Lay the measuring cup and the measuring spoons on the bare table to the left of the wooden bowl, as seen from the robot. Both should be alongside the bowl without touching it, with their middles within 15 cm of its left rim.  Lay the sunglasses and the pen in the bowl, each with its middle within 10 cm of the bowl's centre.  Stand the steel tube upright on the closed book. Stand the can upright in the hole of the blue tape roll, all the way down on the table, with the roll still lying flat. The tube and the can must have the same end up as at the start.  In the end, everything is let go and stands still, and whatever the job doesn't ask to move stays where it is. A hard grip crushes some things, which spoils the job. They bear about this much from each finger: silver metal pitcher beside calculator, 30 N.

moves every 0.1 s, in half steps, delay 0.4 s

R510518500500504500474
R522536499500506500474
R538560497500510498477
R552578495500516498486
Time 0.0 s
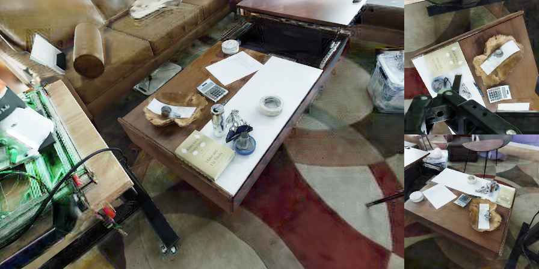C552 R437524383490600501453495588088e342442320

R560586491498518499495
R564590490498518499500
R567590489498518499500
R567590489498518499500
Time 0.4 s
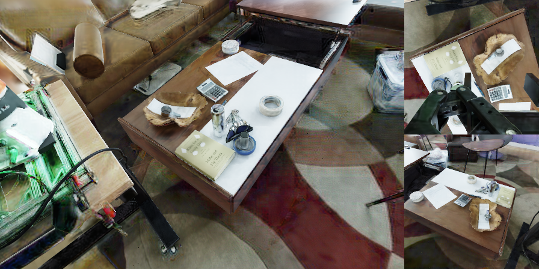C552 R439529383491600501455495589064e344441321

R553568491498516499500
R553568491496516499500
R556570492497516497500
R562578491497516497500
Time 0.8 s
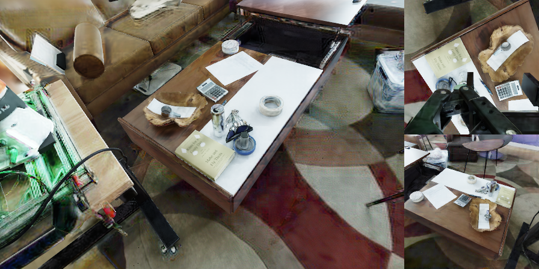C552 R446541383491600502462495592061e351438326

R553566489498514499500
R553572489498514499500
R558574492498516499500
R564580492498518499500
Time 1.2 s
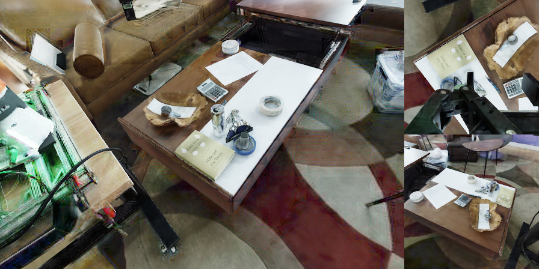C552 R451550382492600502467495594061e358437331

R554564495498516499500
R559568496498516499500
R565570498500516498500
R572578499500518498500
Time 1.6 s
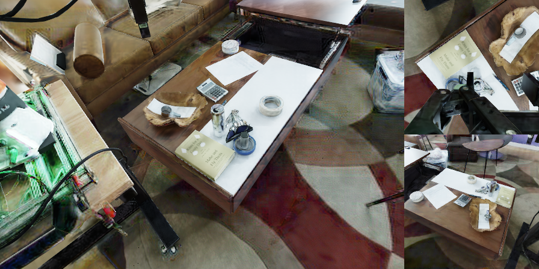C552 R458561381493600502473497596061e368436336

R562564499500516500500
R562570499500516500500
R566574500500518500500
R572582499500518498500
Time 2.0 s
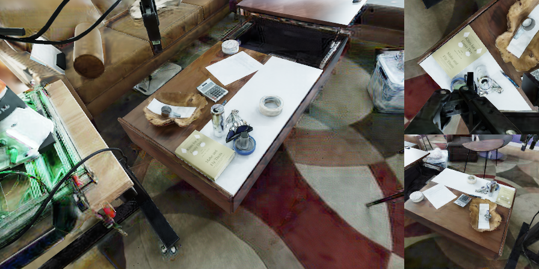C552 R464571380494600501479498598061e378437342

R562568499500516498500
R564572499500516498500
R565576498500518498500
R572582499501518498500
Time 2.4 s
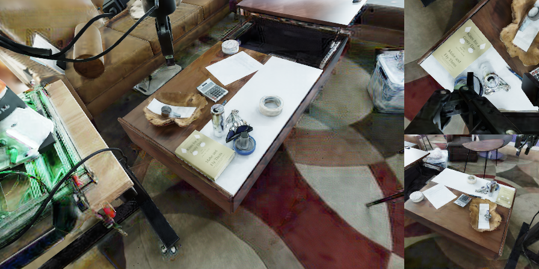C552 R470581380494600501486498599061e389439347

R561568497500516498500
R565574496500516498500
R567578498500516498500
R572584499501518498500
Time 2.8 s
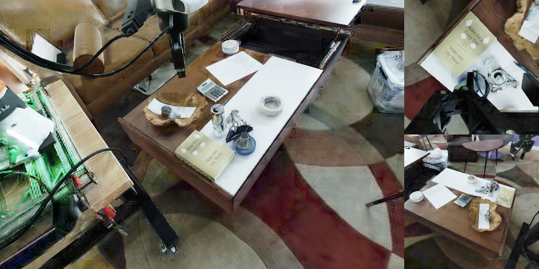C552 R476591379495600501492499600061e399444353

R562570501501514498500
R564576501501516498500
R565578504501516498500
R571586505501518498500
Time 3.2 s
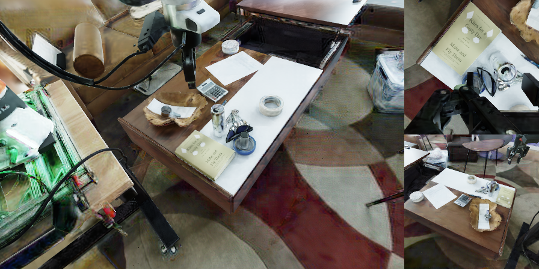C552 R482601378496600500498500600061e408450357

R561572505501516498500
R563576505501516498500
R565580504503516497500
R571586505503518497500
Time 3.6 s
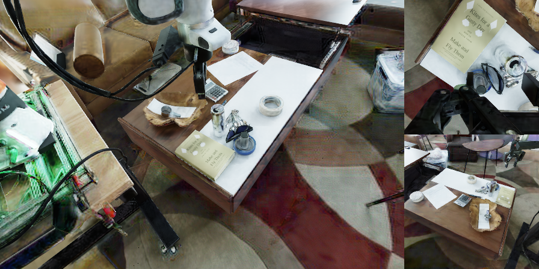C552 R489611377496600500505500600061e417457361

R561572505503516497500
R565578504503516497500
R567582506503518495500
R571588505503518495500
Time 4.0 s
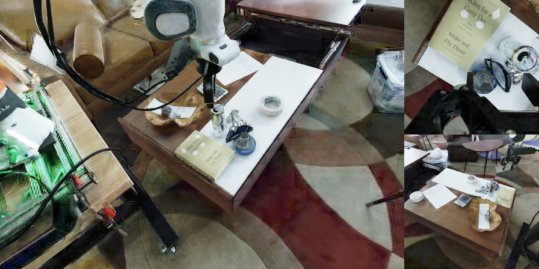C552 R495621377496600499511501599061e425466363

R561574505503516495500
R563578505503516497500
R567580506503518497500
R573588504503518495500
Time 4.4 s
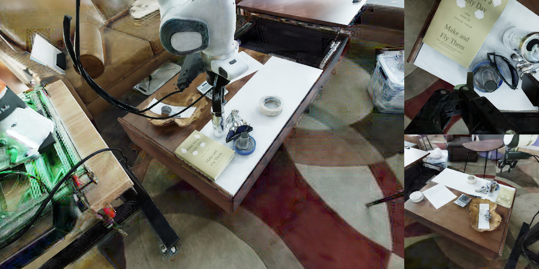C552 R501631376497600499517501599061e431475365

R563574505503516497500
R559574504503516497500
R557568504503514497500
R557562504503514497500
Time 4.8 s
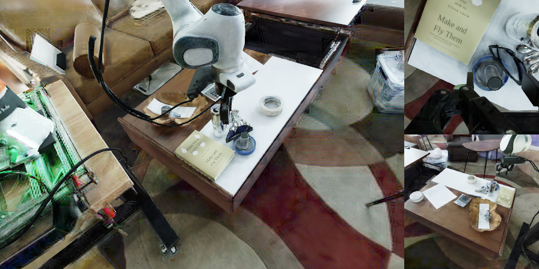C552 R508641376498600499523502597061e437486366

R552556503504514499500
R546550503502512500500
R535538501502510501500
R532530502502508501500
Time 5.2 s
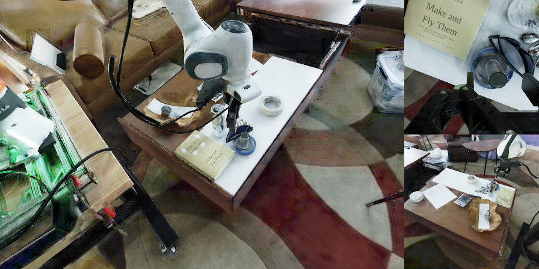C552 R513650375499600499529501596061e440496366

R529526501502508500500
R529522499502508500500
R527522500502508500500
R526522498502508501500
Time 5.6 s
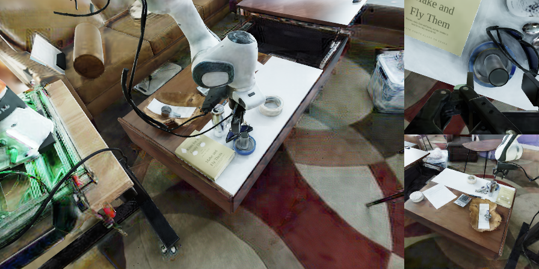C552 R518656376500600499532501595061e442504366

R526524498502508501500
R522518499502506501500
R520514497
R516510498
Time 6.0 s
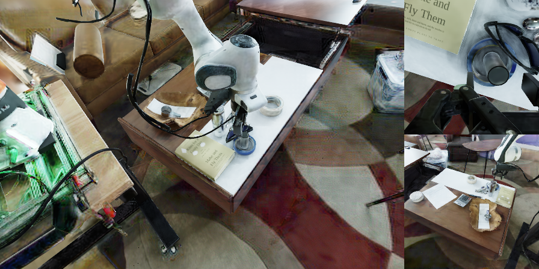C552 R519659376501600499534501594061e443507366

R514506499
R512504499
R512504499
R510504500
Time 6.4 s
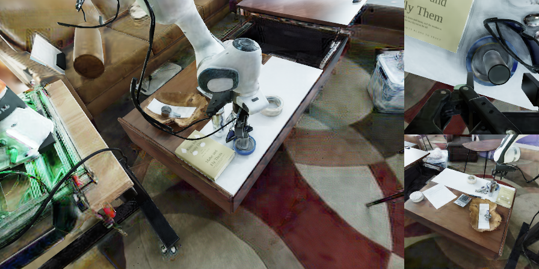C552 R521661375500600499535500594061e443509366

R508504498
R504504499
hold
hold
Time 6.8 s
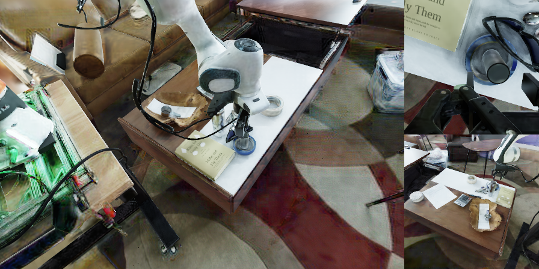C552 R522661376500600500536500593061e443510366

hold
hold
hold
hold
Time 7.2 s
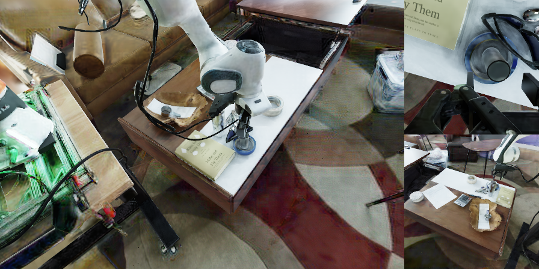C552 R523662375500600500537500593061e444512365

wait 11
R503514503
R506532507
R506548507
R508564508
R510568506
R511566503
R513554503
R515542502
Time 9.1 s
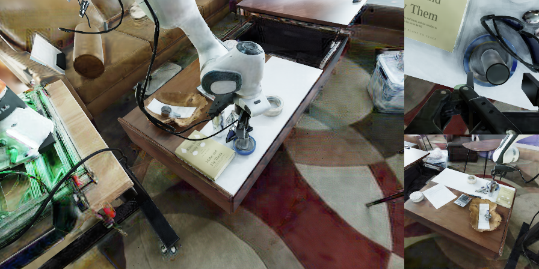C552 R522664376499600500537500593061e444514365

R515528502
R515520501
R513514501500500498460
R510512500500500500460
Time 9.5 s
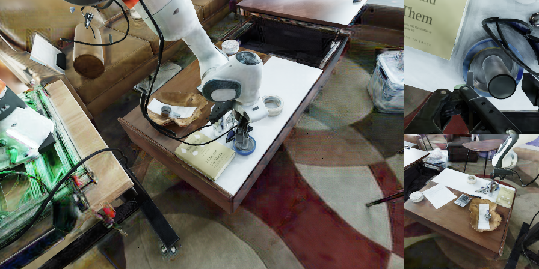C552 R522671376499600500537500593061e444520366

R508512498500500500460
R508512498500500500460
R507512496500500498460
R505506495500500498466
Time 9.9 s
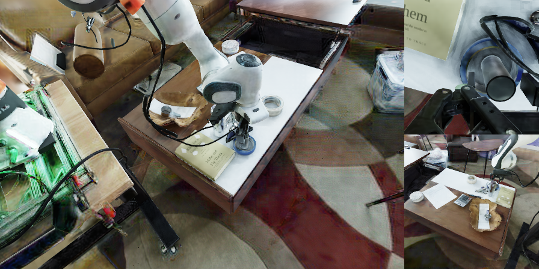C552 R522673377500600500537500593059e444523365

R505506495500500498466
R503506495500500498466
R503506495
R503506495
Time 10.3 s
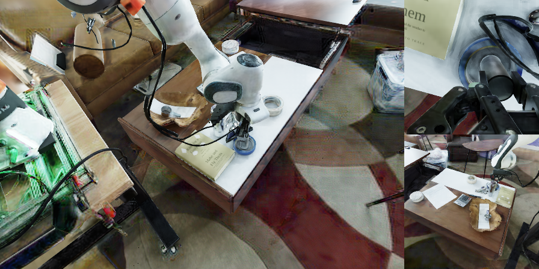C552 R523673377499600500537500593034e444523365

R503506495
R503506495
R503494495
R503482495
R503456497
R502430500
R500404502
R492386502
R482404502
R473430500
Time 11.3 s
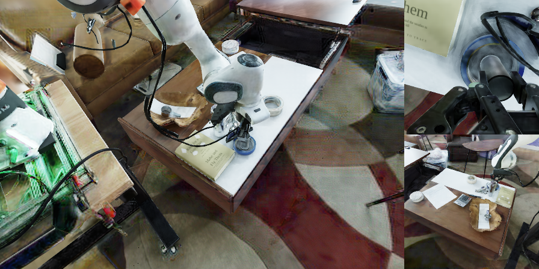C552 R524672376500600500537500593034e444522365

R467456498500498506490
R467472498500498506490
R468478498500496506490
R473478500
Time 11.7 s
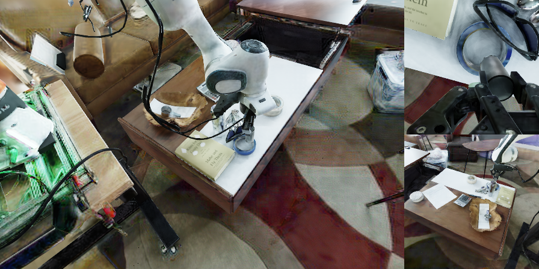C552 R528662377502600500538499593034e444515365

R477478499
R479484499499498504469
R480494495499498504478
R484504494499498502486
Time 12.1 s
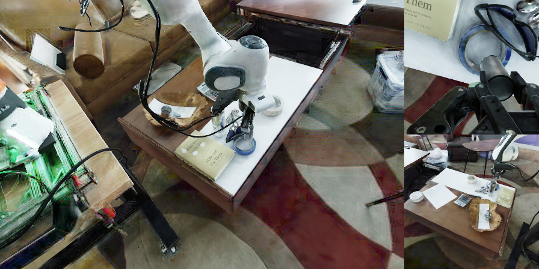C552 R526660377502600500538499592032e443512366

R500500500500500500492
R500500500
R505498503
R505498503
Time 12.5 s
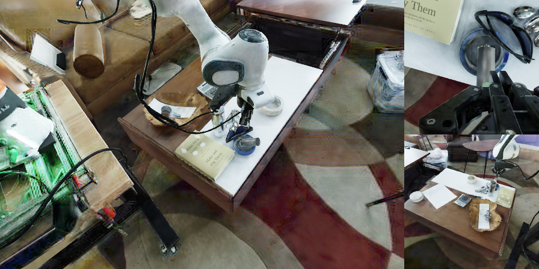C552 R524656377500600500537500593007e443508366

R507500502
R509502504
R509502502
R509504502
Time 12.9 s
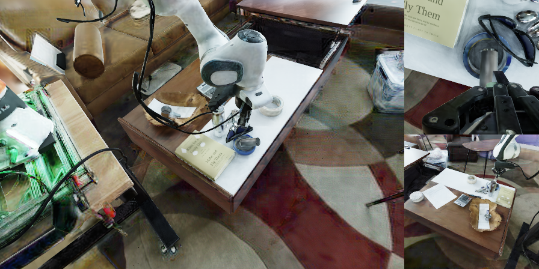C552 R523656377499600500537500593000e443507366

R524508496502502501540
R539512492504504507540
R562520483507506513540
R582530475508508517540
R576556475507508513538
